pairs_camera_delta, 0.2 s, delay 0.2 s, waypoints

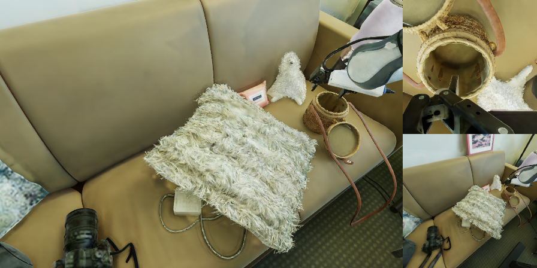R 431 -143 798, -1 41 91, -95 -29 12, 88. Camera 679, 4 -62 -78

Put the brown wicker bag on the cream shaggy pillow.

position x=+1 y=-3 z=+3 rotation rx=+0.5 ry=+0.4 rz=+0.3
